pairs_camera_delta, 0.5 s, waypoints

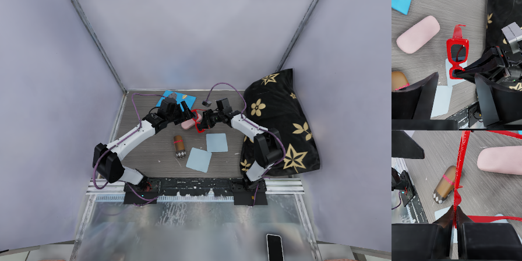R 27 -25 939, -84 11 54, 48 -34 81, 4. L -43 -76 886, 49 -29 82, 78 -28 -56, 68. Camera 954, -1 -50 -87

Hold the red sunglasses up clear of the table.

R: position x=+0 y=+1 z=+2 rotation rx=-0.2 ry=+0.3 rz=+0.0 grip=-4 | L: position x=+31 y=-12 z=+46 rotation rx=+1.0 ry=-0.4 rz=+0.1 grip=-1
